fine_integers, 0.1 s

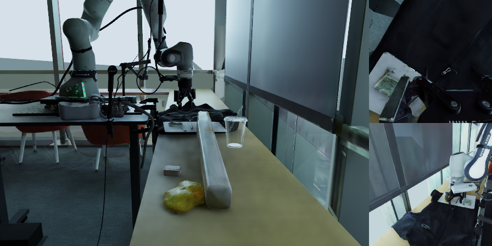R 513 52 89, 0 2 -100, 69 73 1, 81. Camera 512 -1566 365, 0 98 -22, 100 0 0
51338,5250,8930,-11596,-29163,-267,8082

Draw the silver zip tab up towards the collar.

52032,4931,9221,-8193,-30302,-2,8084
